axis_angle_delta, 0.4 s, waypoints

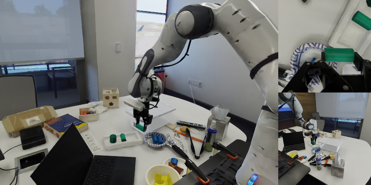R 605 10 119, -2 8 -100, 100 9 -1, 59. Camera -87 588 664, 73 -59 -34, -61 -79 3

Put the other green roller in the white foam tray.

position: 5.4 2.6 -3.5; rotation: -0.22 0.00 -0.98 19.7; gripper: 1.9
